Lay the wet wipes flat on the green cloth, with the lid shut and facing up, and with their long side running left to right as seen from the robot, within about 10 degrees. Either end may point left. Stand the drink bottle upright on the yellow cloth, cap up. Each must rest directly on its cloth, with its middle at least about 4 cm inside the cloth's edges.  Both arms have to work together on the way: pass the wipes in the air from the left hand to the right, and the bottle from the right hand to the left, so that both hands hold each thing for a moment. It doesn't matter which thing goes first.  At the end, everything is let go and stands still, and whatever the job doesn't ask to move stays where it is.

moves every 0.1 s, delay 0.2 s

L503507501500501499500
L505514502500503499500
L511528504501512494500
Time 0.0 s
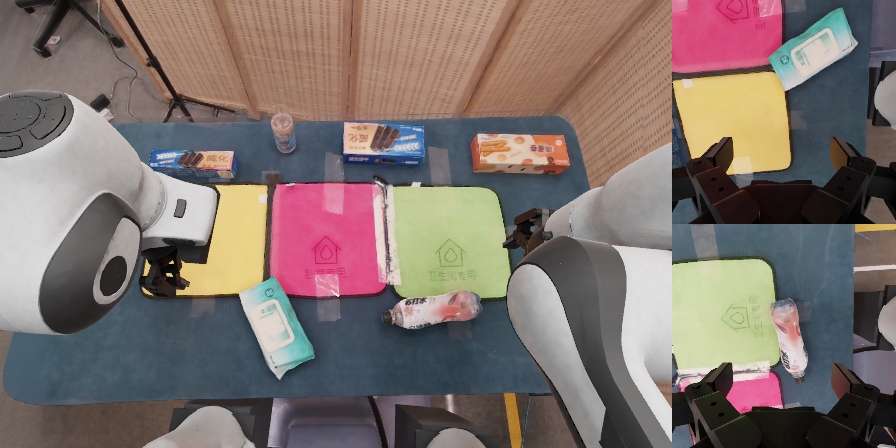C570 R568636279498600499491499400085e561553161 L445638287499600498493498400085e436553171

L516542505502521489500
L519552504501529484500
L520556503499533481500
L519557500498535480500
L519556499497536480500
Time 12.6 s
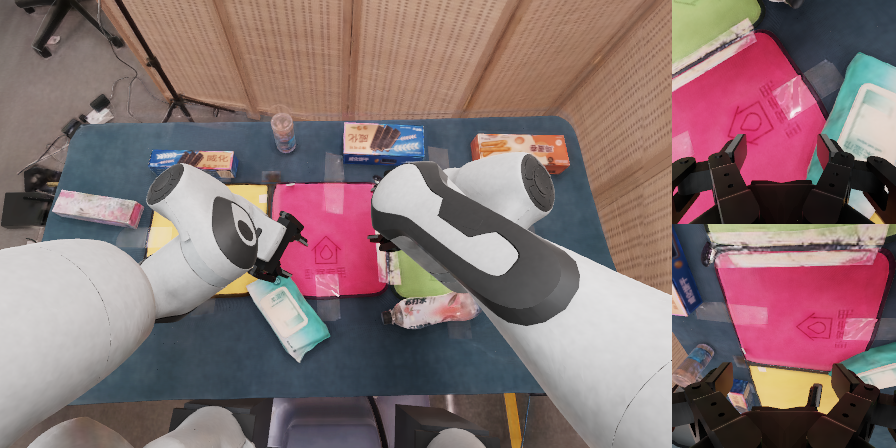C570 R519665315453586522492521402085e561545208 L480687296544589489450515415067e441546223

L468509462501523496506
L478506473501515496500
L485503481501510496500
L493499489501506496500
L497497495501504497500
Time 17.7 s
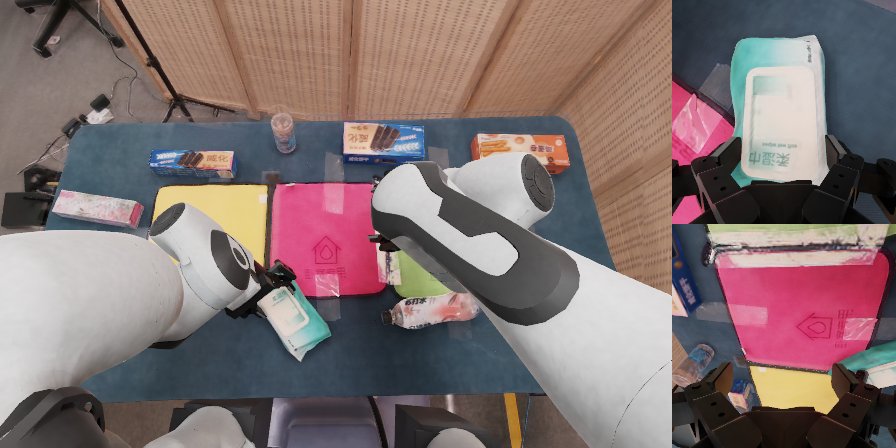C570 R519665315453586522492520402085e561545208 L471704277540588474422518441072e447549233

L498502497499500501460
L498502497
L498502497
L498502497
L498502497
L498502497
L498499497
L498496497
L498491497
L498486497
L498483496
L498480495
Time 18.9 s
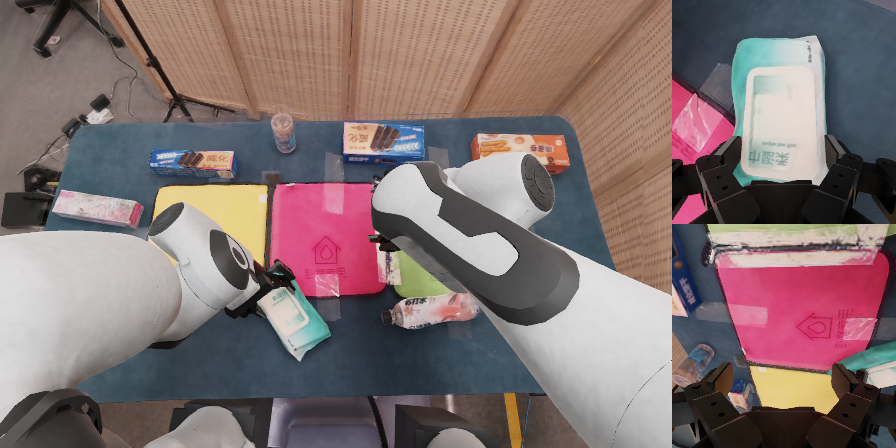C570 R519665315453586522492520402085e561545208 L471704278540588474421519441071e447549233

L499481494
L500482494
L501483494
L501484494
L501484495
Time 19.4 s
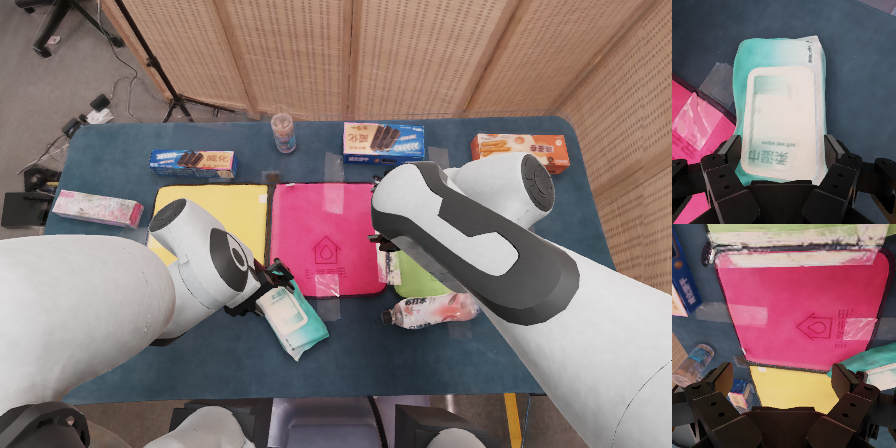C570 R519665315453586522492520402085e561545208 L470703278538588473421517442071e446548231

L501484495
L502485496
L504486498500499497490
L504489499500500497490
L504492500
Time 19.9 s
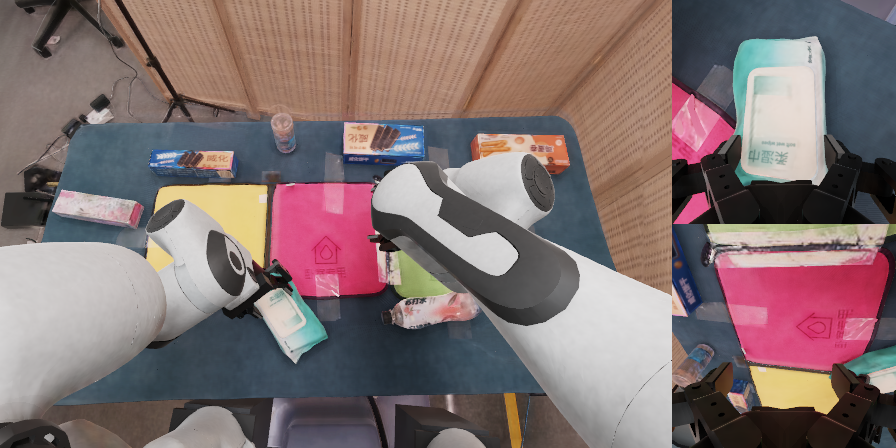C570 R519665315453586522492520402085e561545208 L470701277538589473421516441071e444548229

L502497501
hold
L500502501
L499503501
L499503501
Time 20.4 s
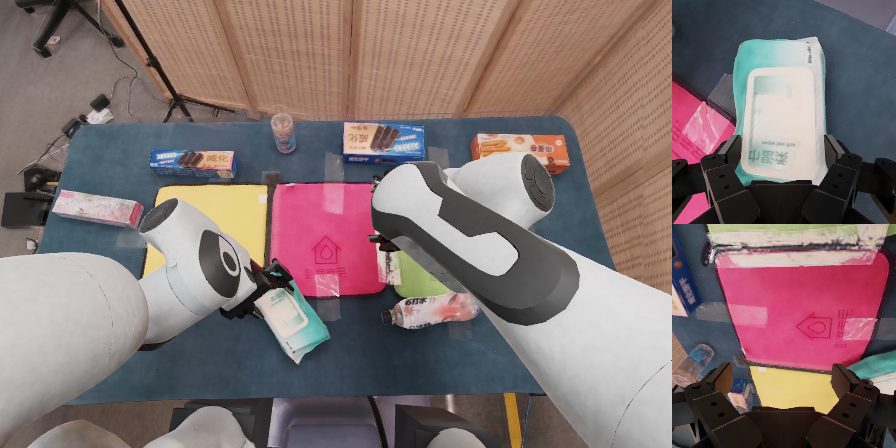C570 R519665315453586522492520402085e561545208 L471698276540588473421518441071e442547226

L499503501
L499503501
L499503501
L499503501
L500502502
L500502502
L500501503
L501500502
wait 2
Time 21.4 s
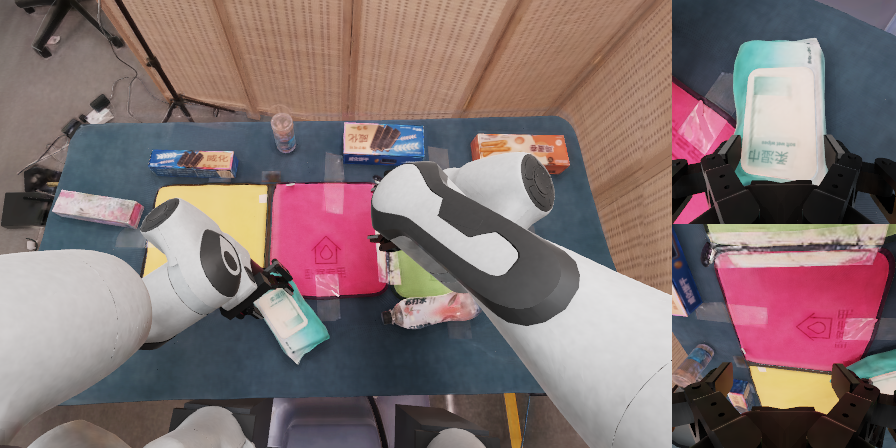C570 R519665315453586522492520402085e561545208 L470699276540588473421517441071e442547227

hold
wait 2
L501494499
L501489499
L501473500500497499490
L502458501500493499490
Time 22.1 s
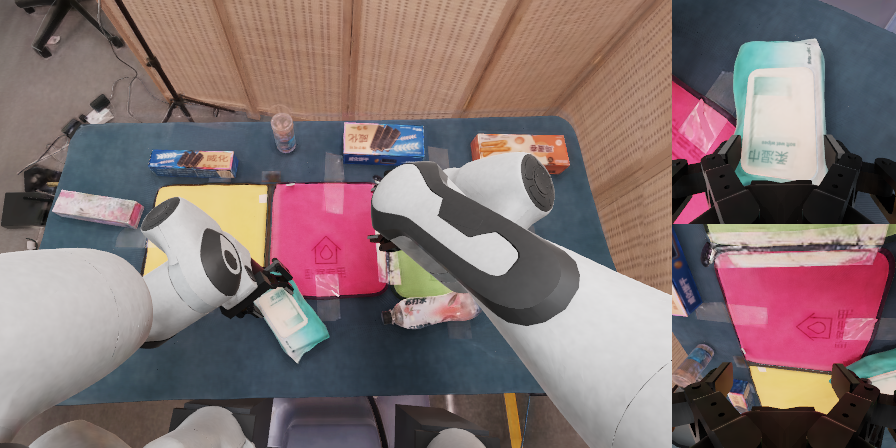C570 R519665315453586522492520402085e561545208 L470699277539588473421517441071e442547226

L508443509500484499490
L514434514501476498490
L525439524502471498490
L532449531502469499490
L538466537501469499490
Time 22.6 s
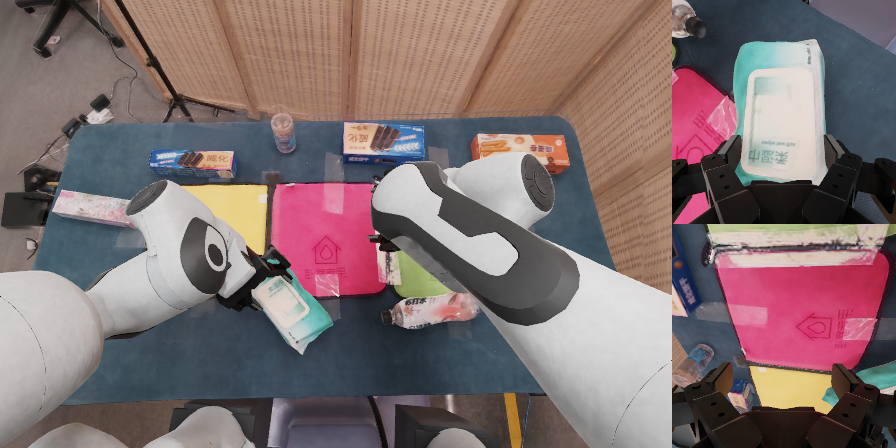C570 R519665315453586522492520402085e561545208 L472686281542588477429516432071e436545216

L542480545501468499490
L545492552501468500490
L546499555500468500490
L546503557499468501490
L544506558499469501490
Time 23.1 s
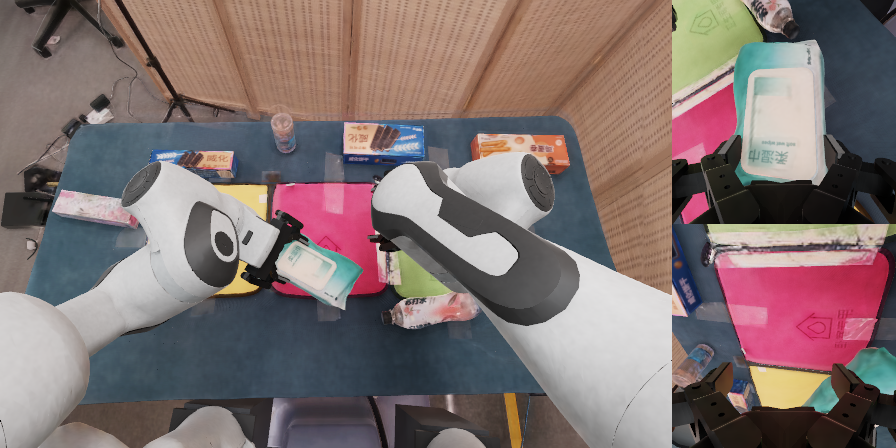C570 R519665315453586522492520402085e561545208 L485674296549587495457518411071e434545211

L539506554500474501490
L535505549500478501490
L527504539500485501490
L520502531501489500490
L512501521501492500490
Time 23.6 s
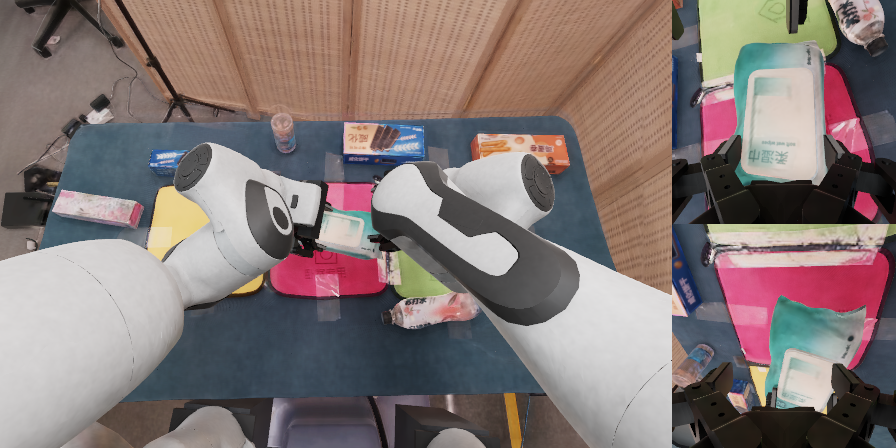C570 R519665315453586522492520402085e561545208 L498675312548588507484517403071e444546222

L507500514502493500490
L505499510502494500490
L504498507502494500490
L504497507502494500490
L504497506502494500490
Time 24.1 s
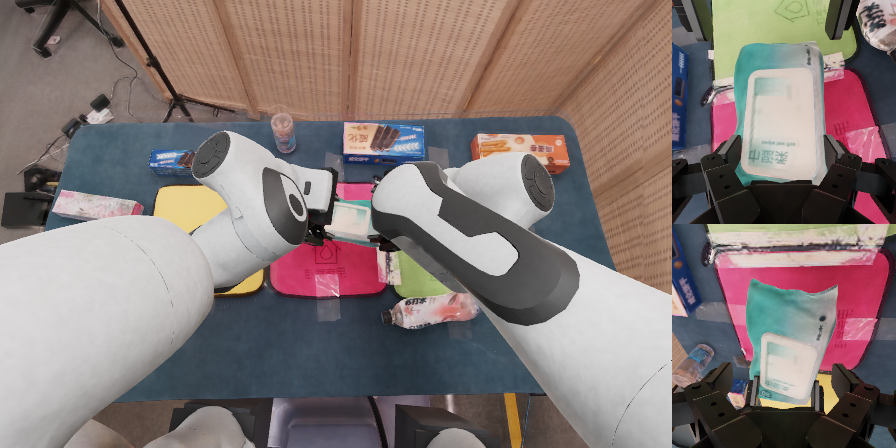C570 R519665315453586522492520402085e561545208 L501676317547588508487516402071e448547227

L504498505501496499490
L503499503
L501500502
hold
hold
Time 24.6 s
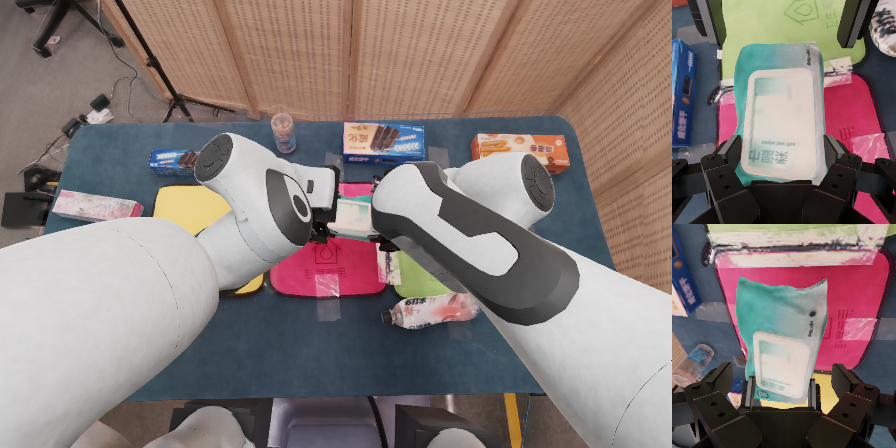C570 R519665315453586522492520402085e561545208 L502675319547588511492517402071e448547227

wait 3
R501508500499500502500
R502515500498500503500
R497524504498500503500
R492530508499500503500
R491527510
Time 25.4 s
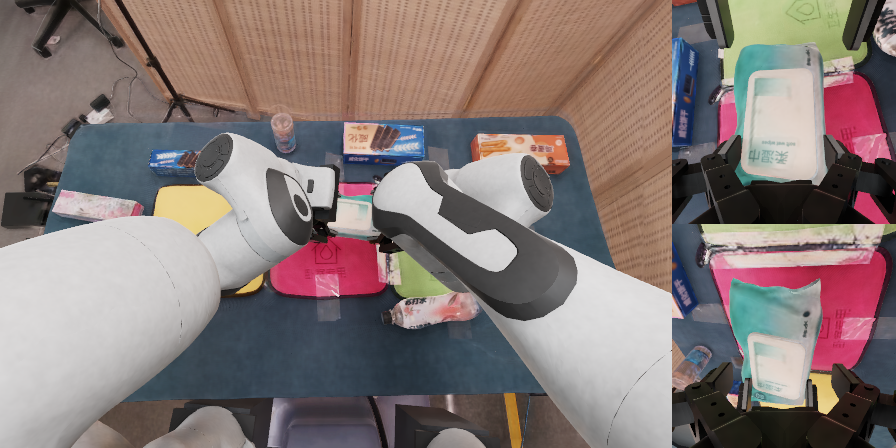C570 R519666314452585520491518402085e561545209 L502675319547588511492517402071e449548227

R490522510
R491514508
R493506506503498500500
R495502504503498500500
R496500503503499500500
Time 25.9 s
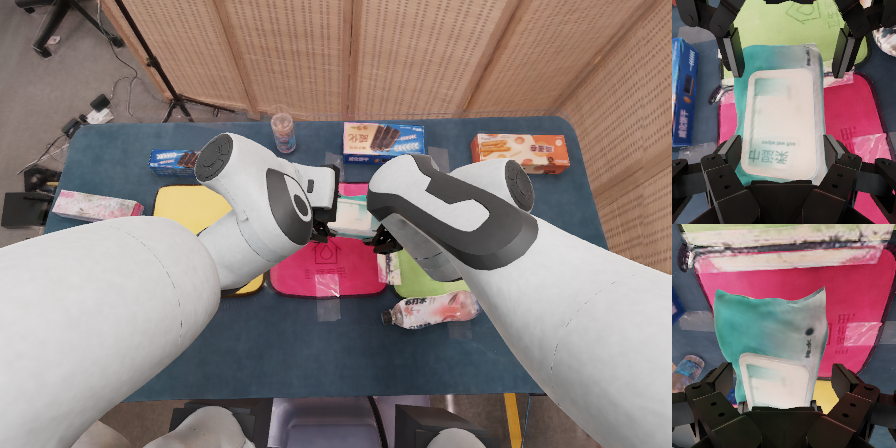C570 R517675316451585518490515402085e557547217 L502675319547588511492517402071e449548227

R497500502503499500500
R497500501503499500500
R498501501
hold
R502501501
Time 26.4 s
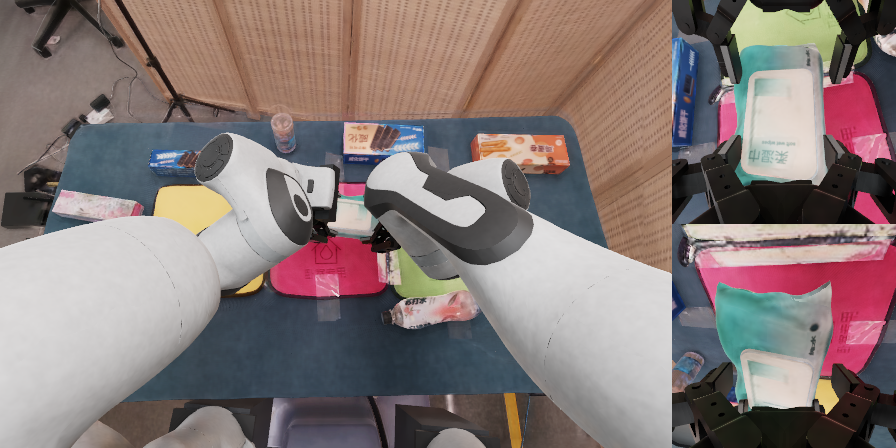C570 R516674317450585519491516402085e557547218 L502675319547588511492517402070e449548227

R503501500
R503501500
R502501499
hold
hold
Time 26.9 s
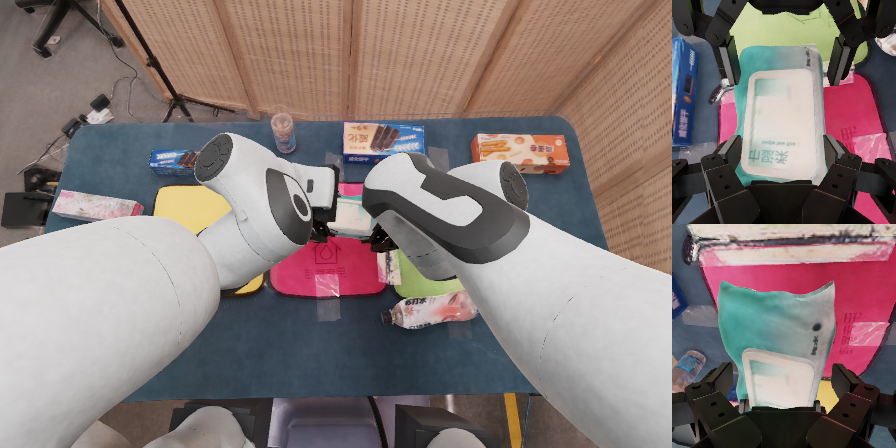C570 R516675317450585520491518402085e556548218 L502675319547588511492517402070e449548227

hold
hold
R500500499500500500460
R501500499500500500460
R501501499500500500460
R500500499500500500460
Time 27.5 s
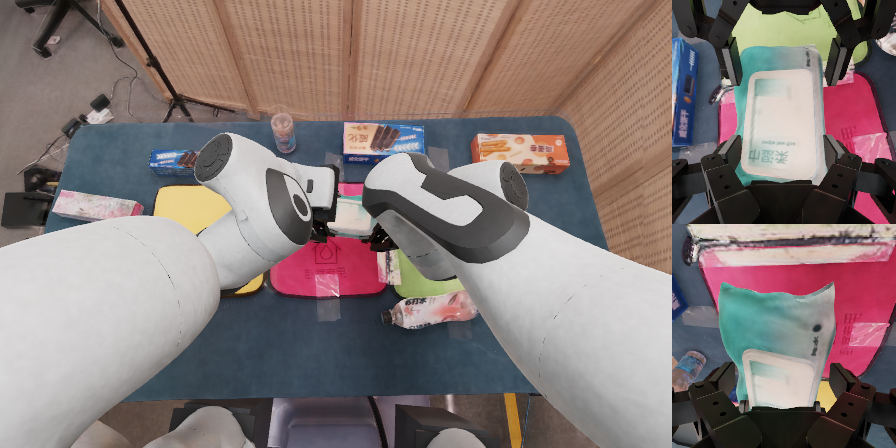C570 R516675317451585520491518402076e556548218 L502675319547588511492517402070e449548227

R500499501500500500460 L501500497
R500497503501500501460 L501501496
R500496505501500501460 L501502495
R500496505501500501467 L501502495
R500495506501501501477 L501503493
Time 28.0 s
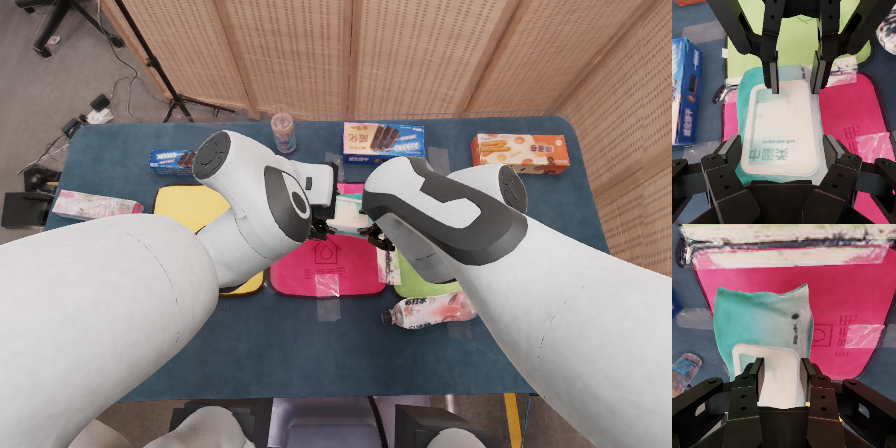C570 R516676316451585519492517402028e556548218 L502674321547587512493518402070e448548227

R501494508501501501487 L501505490
R501493509 L501505489
R500497503 L499501496
R499501497 L499497503
R499504495 L498495506
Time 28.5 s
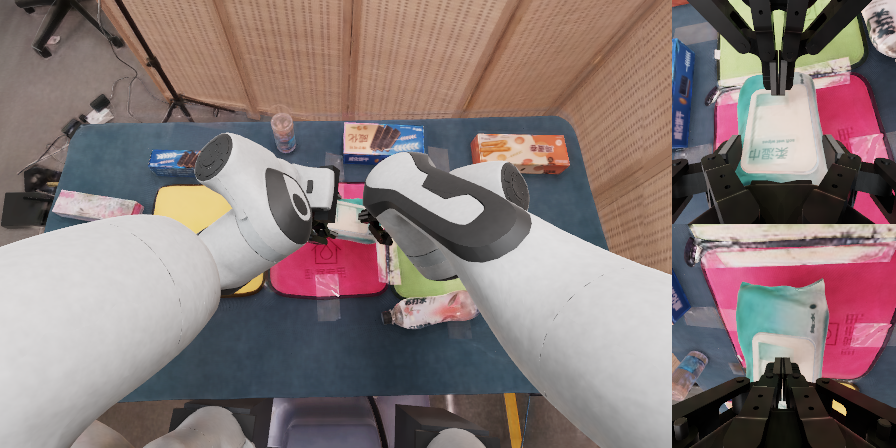C570 R516674318450584521491519402001e556548218 L502676318547587509491516402070e449548227

R499504494 L498495506
R499504494 L498495506
R499503495 L498495505
R500503496 L499497504
R500502498 L499498502
hold
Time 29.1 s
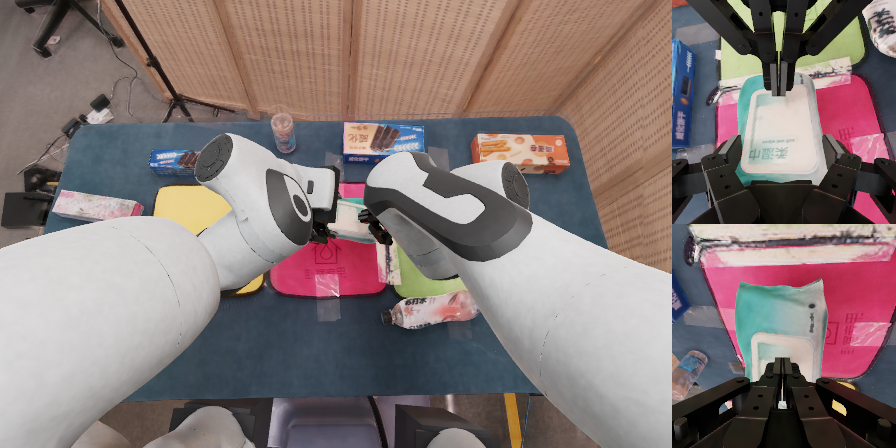C570 R516675318450584520491518402001e557548218 L502675319547587511491517402070e449547227

hold
hold
hold
hold
hold
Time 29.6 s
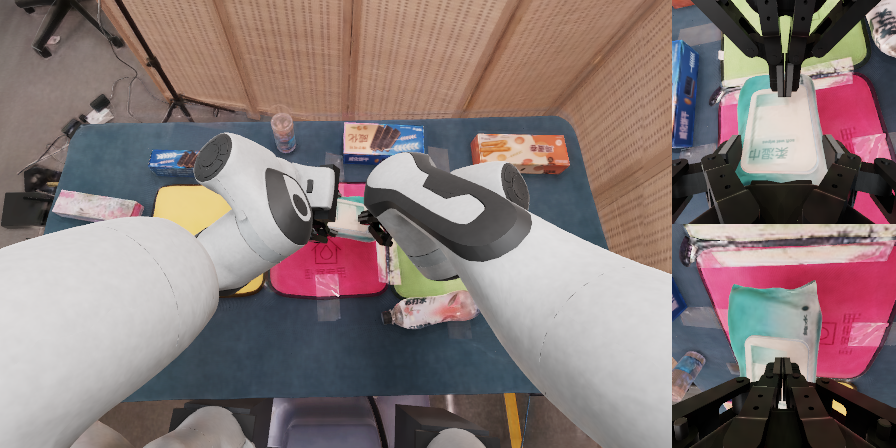C570 R516675317450584520491518402001e556548219 L502675319547587511491517402070e448547227

R500499500500500499540
R500499500500500499540
R500499500500500499540
R500498500500500500540
R499499501500501500540
R499499501500500500540
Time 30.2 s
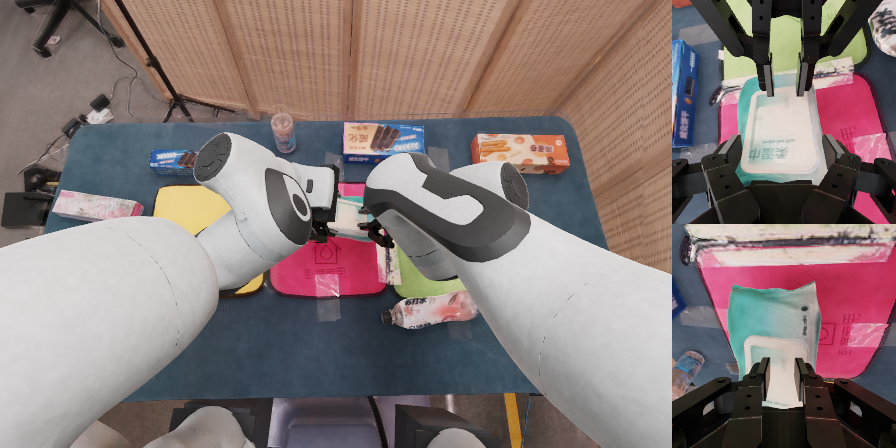C570 R516675317450584519492518402027e556548219 L502675319547587511491517402070e448547227

R497500502500500501540
R496501504501499502534
R494502505501498503525
R493503506501498504516
R493503507501498504507
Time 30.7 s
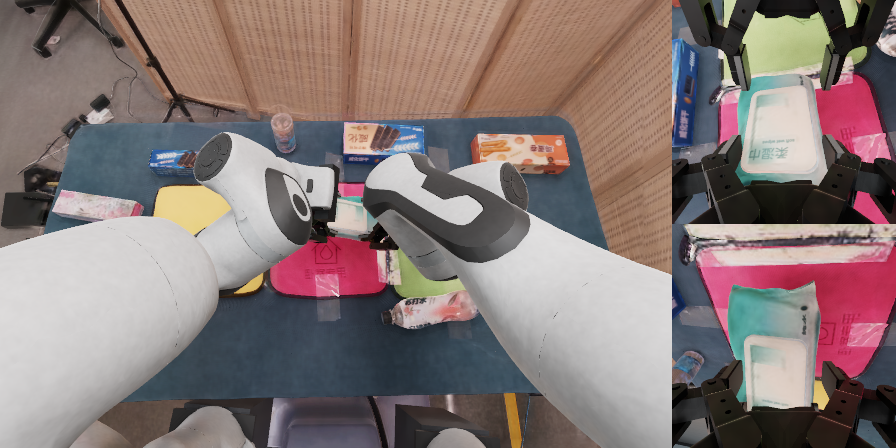C570 R516675317450584519492517402074e556548219 L502675319547587511492517402070e448547227

R494503508501498503500
R496502508501498502500
R496501507
R497501507
R497500506
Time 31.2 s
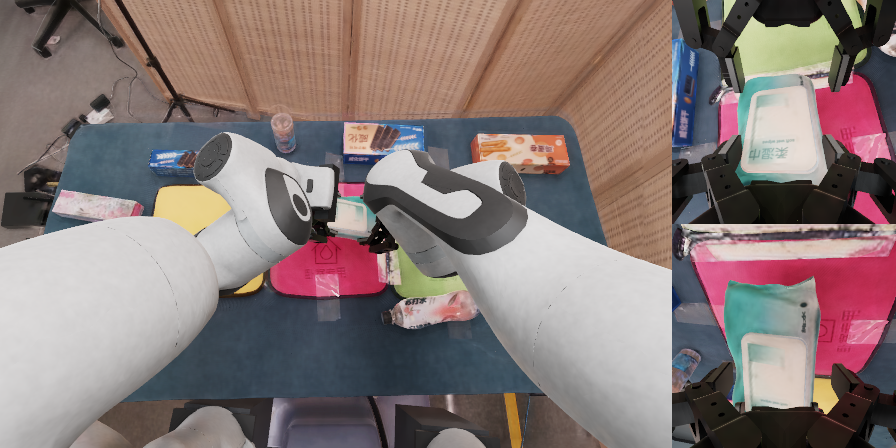C570 R515676317448584518492516402085e556548220 L502675319547587511492517402070e448547227

R498501505
R499501504
R499501502
hold
hold
